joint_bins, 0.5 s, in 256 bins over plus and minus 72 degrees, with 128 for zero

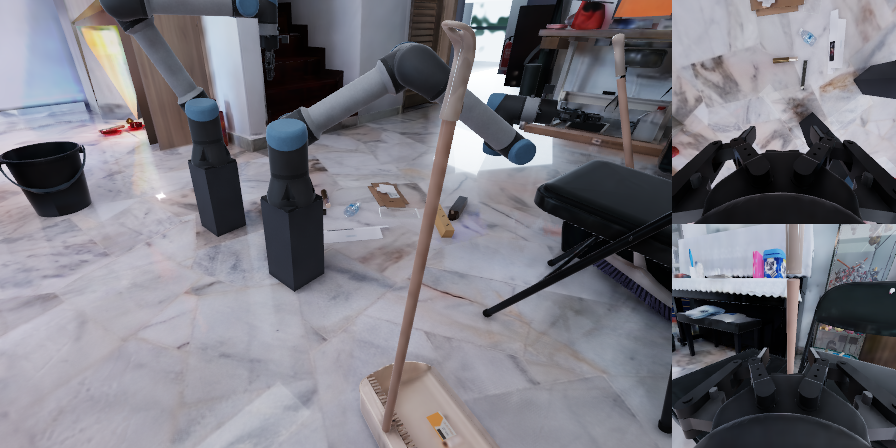R joints -223 -29 64 -212 -122 -5, 663 -868 535, 26 -96 -4, -96 -26 11, 62. L joints -205 -116 117 -89 -89 17, 326 251 588, -3 4 -100, -66 -75 0, 85. Camera -615 -1039 770, 62 60 -49, 69 -72 0

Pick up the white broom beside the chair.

124 136 111 136 133 129 173 128 128 128 128 128 128 255
